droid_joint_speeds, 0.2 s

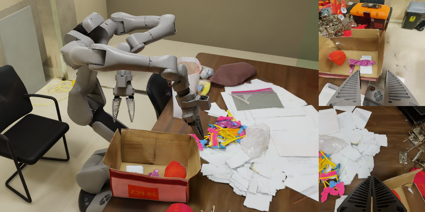R joints 53 -41 -132 -81 154 -47 -39, 652 -235 249, 37 1 -93, 3 -100 0, 0. L joints -26 14 90 -129 -136 34 56, 271 -254 265, 21 -57 -79, -95 -32 -1, 71. Camera 902 -1456 1265, -29 77 -56, 94 35 0

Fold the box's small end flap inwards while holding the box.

[0.00, 0.00, 0.00, 0.00, 0.00, 0.00, 0.00, 1.00, -0.43, -0.25, 0.26, 0.20, -0.14, -0.20, -0.32, 0.41]
